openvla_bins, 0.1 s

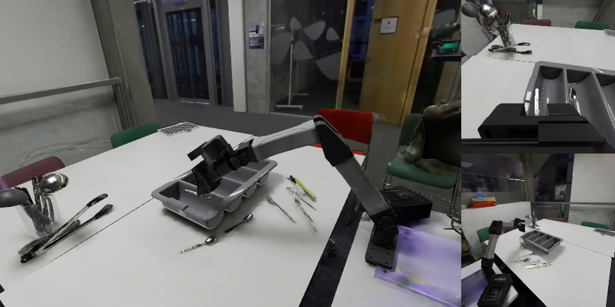R -107 142 893, -70 41 58, 44 -40 81, 7. Camera 646, -5 -91 -41

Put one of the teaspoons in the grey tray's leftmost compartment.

124 127 134 128 132 128 0
